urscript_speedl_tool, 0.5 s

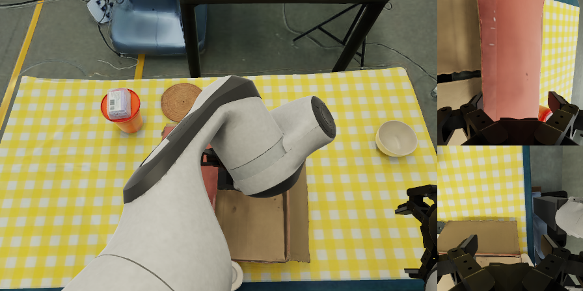R 307 500 39, 0 100 0, -7 0 -100, 85. L -41 643 212, -60 80 2, -80 -60 4, 85. Camera 878, 0 92 38, 100 0 0

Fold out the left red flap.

speedl(in_tool([-0.052, -0.046, 0.035, 0.17, -0.06, -0.02]), a=5) # right
rq_move(0) # right
speedl(in_tool([0.000, 0.124, -0.035, 0.10, 0.00, -0.01]), a=5) # left
rq_move(0) # left
